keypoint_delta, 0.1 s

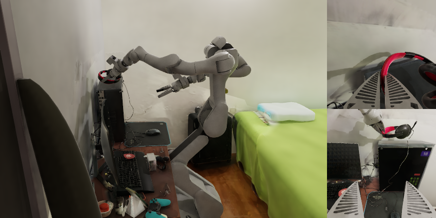R -37 627 2056, -92 39 -8, -10 -3 99, 119. L -431 517 2022, -70 59 39, 31 -24 92, 9. Camera 1007, 0 34 94, 100 0 0

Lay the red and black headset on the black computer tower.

R500500500500500504500500496 L498521502498502493504498510
